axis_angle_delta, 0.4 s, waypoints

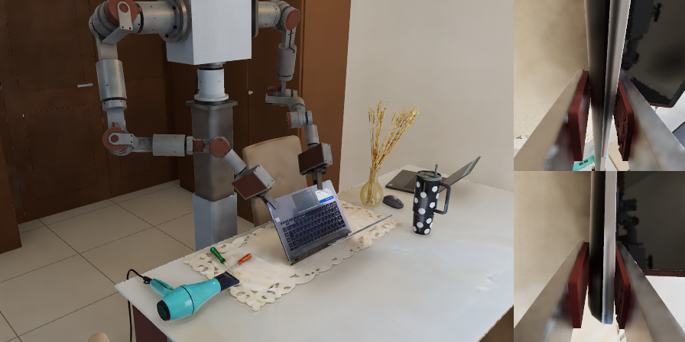R 372 -33 186, 51 41 -75, 84 -5 54, 13. L 384 211 193, 49 -37 -79, 84 -4 54, 13. Base. Camera 1423 -1160 882, -67 66 -34, 70 71 0

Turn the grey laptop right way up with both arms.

right position: -1.5 0.1 -1.0; rotation: -0.22 -0.95 0.20 2.2; gripper: 0.8
left position: -1.5 0.1 -1.1; rotation: 0.02 -1.00 -0.05 2.2; gripper: 0.9
base: 0.0 0.0 0.0
